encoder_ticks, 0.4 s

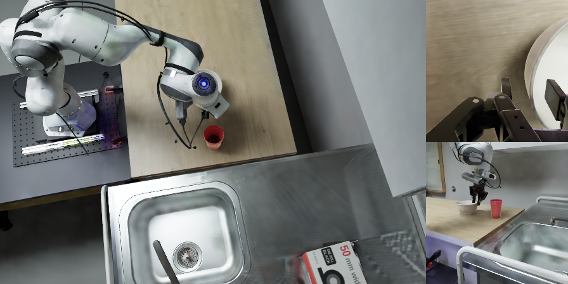R joints -9 8 -9 -123 19 126 -22, 532 -120 81, 4 26 -96, 14 95 26, 39. Camera 456 -682 1342, 6 30 -95, 98 -19 0
1944,2135,1943,650,2265,3486,1801,39

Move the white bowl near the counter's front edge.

1948,2155,1954,628,2279,3527,1792,0
